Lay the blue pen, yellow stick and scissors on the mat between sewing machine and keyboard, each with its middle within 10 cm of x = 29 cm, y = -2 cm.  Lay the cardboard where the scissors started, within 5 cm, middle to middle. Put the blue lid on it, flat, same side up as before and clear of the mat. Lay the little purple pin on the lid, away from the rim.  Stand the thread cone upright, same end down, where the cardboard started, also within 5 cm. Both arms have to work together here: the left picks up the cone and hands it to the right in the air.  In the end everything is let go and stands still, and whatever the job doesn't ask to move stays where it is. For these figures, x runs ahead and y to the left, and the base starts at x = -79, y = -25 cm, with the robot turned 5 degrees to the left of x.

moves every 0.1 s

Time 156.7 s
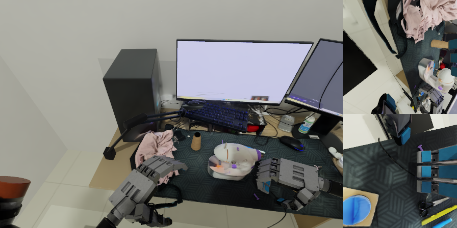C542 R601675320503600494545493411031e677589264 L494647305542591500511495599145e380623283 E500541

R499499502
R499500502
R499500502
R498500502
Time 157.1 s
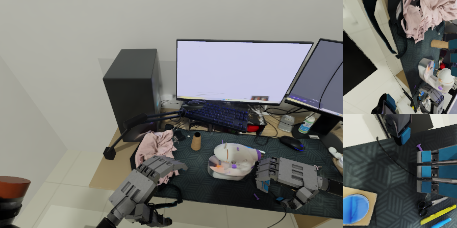C542 R601675321503600494545493411031e677589264 L494647305542591500511495599145e380623283 E500541

R498500502
R499499502
R499499502
R499500501
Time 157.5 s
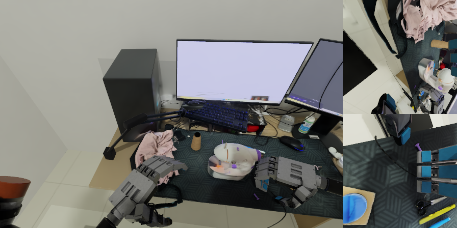C542 R600675322503600494545493411031e676590265 L494647305542591500511495599145e380623283 E500541

R499500501
R499500501
hold
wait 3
R498499500e500500501
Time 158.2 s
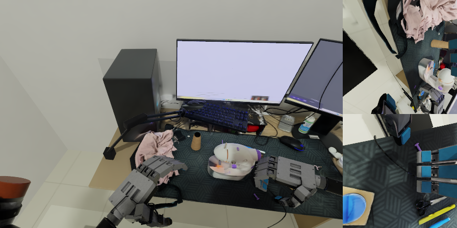C542 R600675322503600494545493411031e676590265 L494647305542591500511495599145e380623283 E500541

R493499498501498501500e499501502
R485498495503497502500e497504503
R478496493504496504500e496506502
R472494490504495506500e495509503
